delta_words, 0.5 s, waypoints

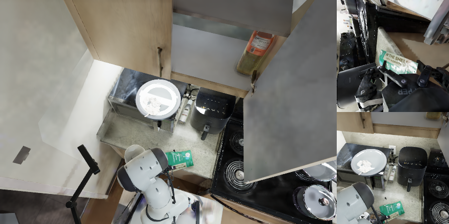R 26 1452 233, 84 50 21, -49 86 -12, 89. Camera 1474, 0 91 42, 100 0 0

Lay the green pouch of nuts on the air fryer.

R right 0 close 66
